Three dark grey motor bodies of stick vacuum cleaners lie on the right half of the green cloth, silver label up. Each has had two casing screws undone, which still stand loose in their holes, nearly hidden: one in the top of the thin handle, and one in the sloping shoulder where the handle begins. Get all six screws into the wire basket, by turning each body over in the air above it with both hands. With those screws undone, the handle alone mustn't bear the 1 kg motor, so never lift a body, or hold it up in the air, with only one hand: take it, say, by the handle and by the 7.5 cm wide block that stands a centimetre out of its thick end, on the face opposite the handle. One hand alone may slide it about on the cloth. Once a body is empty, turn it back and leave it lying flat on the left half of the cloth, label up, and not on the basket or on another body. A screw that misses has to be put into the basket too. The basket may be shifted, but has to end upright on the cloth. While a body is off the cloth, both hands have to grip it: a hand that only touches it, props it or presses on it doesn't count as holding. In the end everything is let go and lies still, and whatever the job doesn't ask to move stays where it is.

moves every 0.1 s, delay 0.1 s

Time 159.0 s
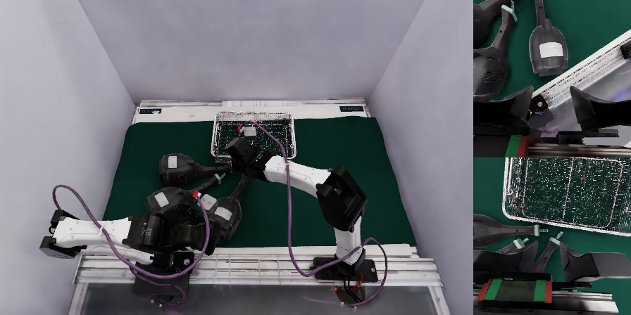C557 R498721380489567573599506510051 L470711309543574552584487448086

R543490524510512491500 L484503502501499508500
R544491522509513491500 L485503502501499507500
R544492521509513491500 L488503501501500505500
R540492519509512492500 L490503501501500504500
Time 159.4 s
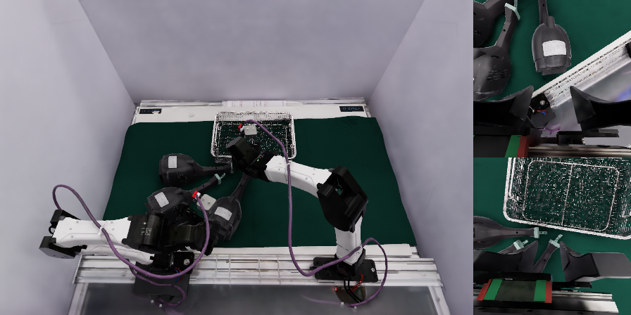C557 R501720383491566574600504508051 L467711309540575552585491448086

R529492514508510493500 L494502501
R516493509506507494500 L497501501
R510495506504505496500
R506498503503503497500
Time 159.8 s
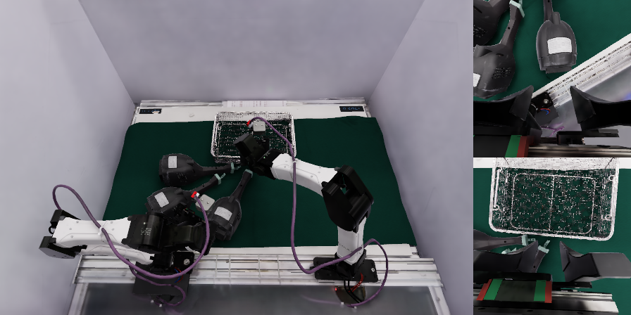C557 R509718387500562579600499501051 L465712309538576553585493448086

R503499501502502498500
hold
hold
R498502498
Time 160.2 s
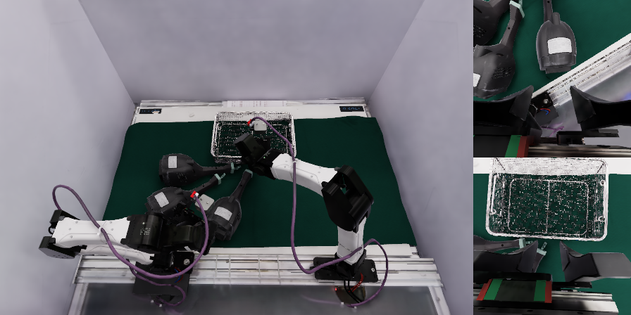C557 R510718387503560580600497499051 L465712309538576553585493448086

R497502498
R497502498
R497502498
R498502498
R498502498
R499502499
R499502499
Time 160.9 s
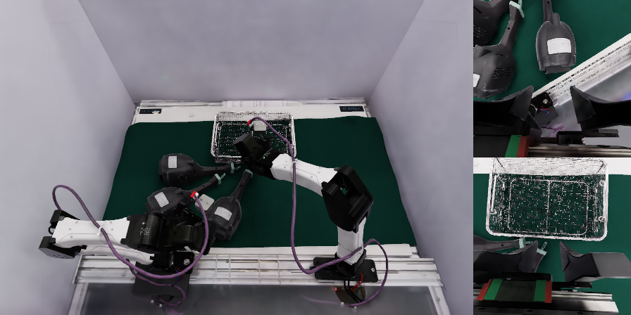C557 R509718387503560580600497499051 L466712309539576553585492448086

R499502499
R500502499
R499502499
R499502499 L501509496500499504500
R500502500 L504517492500499507500
L508531491502496511500
R500502500 L510542493504493513500
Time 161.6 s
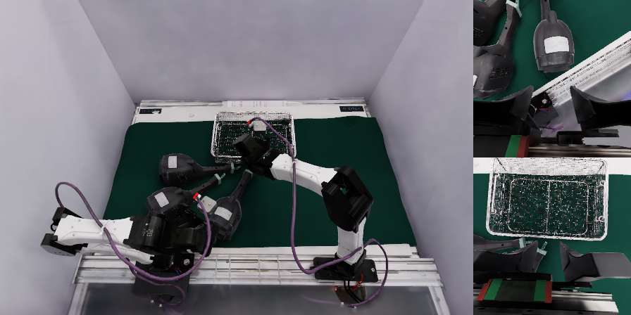C557 R509718387502560580600497499051 L467715307536578552584497446086

L512543503506489510500
L513535510507488504500
L512522512506489499500
L510515514505492496500
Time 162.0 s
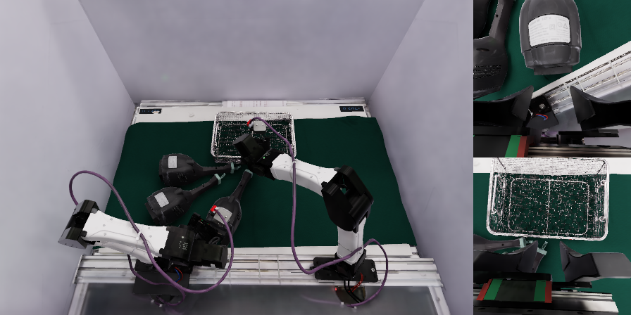C557 R509718387502560580600498499051 L470728307522579558587512452086

L507513516503494496500
L503514516502495498500
L502512515502497500500
L503508512
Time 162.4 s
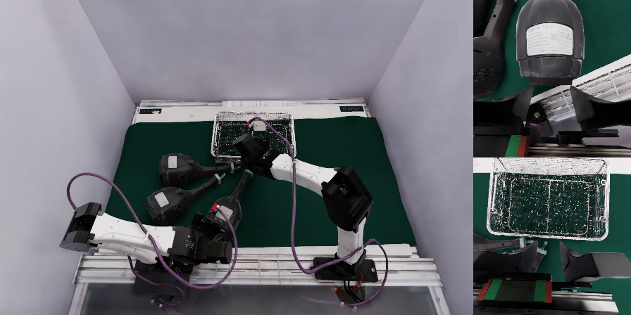C557 R509718387502560580600498499051 L473731311522577560590508457086

L502507511
L500507511
L498507509
L498507509
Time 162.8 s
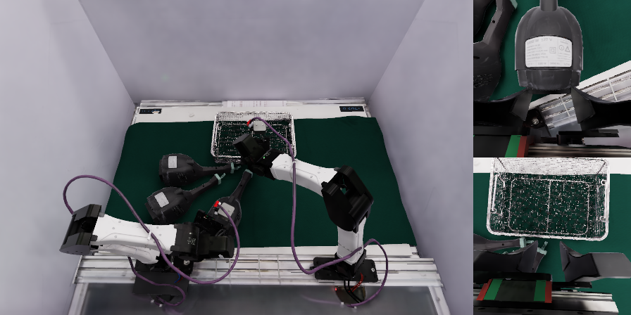C557 R509718387502560580600498499051 L474732314523576561590508457086

L498507508500500503500
L498507506500500503500
L497507503499500503500
L497506502
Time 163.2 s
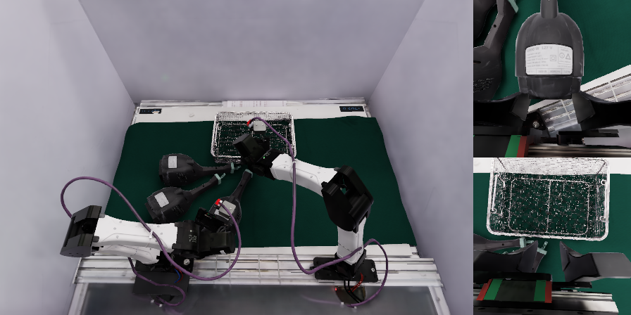C557 R509718387502560580600498499051 L475732315522576562590509456086

L497505502
L498505502
L498505502
L498504502
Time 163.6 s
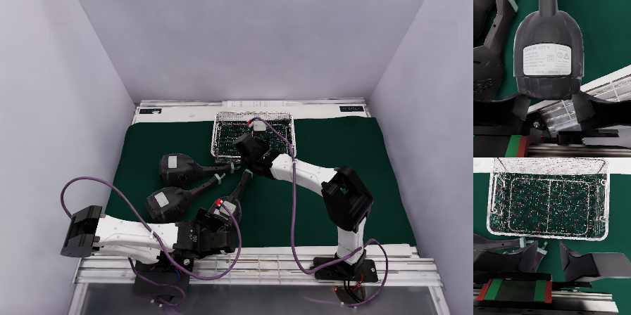C557 R509718387502560580600498499051 L474733315522576561589510456086

L499502501
hold
hold
hold
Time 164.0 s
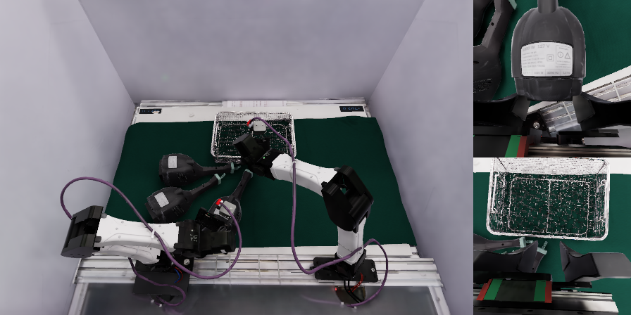C557 R509718387502560580600498499051 L474734315521577561589510456086

hold
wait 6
L499500501501500500460
L499500501501500500460
L500499501500500500460
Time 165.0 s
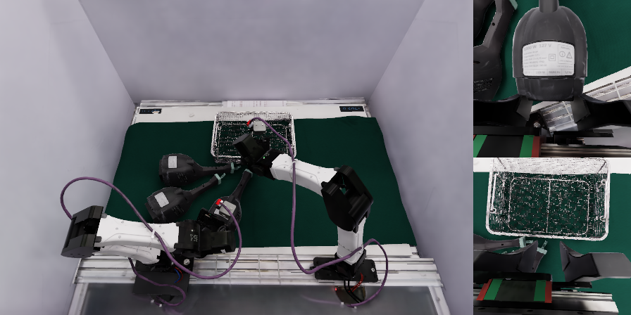C557 R509718387502561580600497499051 L474734316521577561589511457073

L500500500500500500460
L500500500500500500460
L500500500500500500460
L497499500499500498490
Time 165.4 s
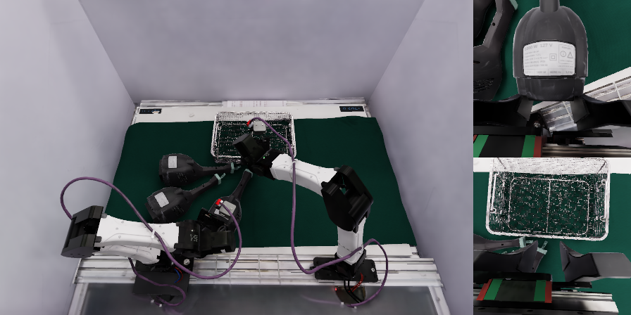C557 R509718387502561580600497499051 L474734316521576561590510457074

L495499499498499496490
L493499498497499494490
L491499497497499494490
L491499497497499495490
L492499497497500497490
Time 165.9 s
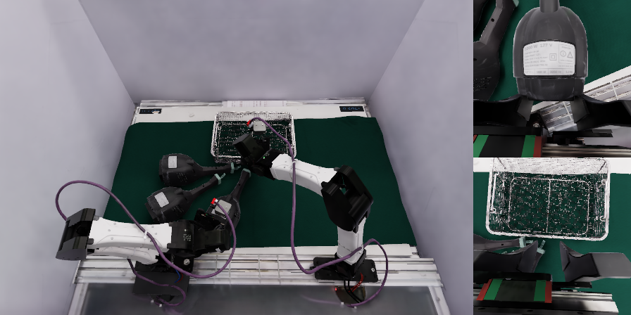C557 R509718387502561580600497499051 L472734315525576560591502458074

L494499497
L496499497
L496499498
L497499498
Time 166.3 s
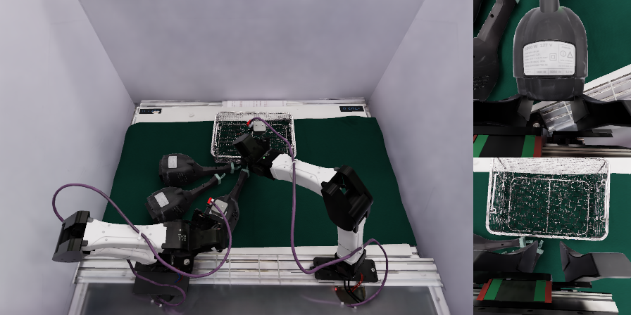C557 R509718387502561580600497499051 L472734315527576559591500459074

L497499498
L497499498
L497499498
L497499498
L498499498
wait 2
